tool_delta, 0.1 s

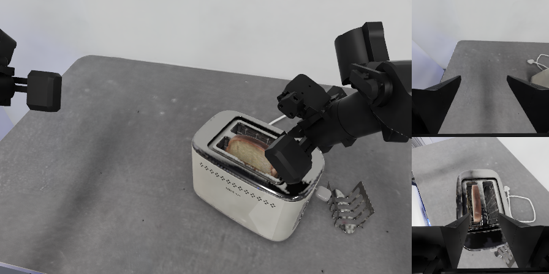R 137 395 362, -41 81 43, 67 -5 74, 51. L -316 348 451, 12 64 76, 99 1 -16, 86. Camera 630, 0 72 69, 100 0 0

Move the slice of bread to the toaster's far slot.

R504496513502500498501 L500500500
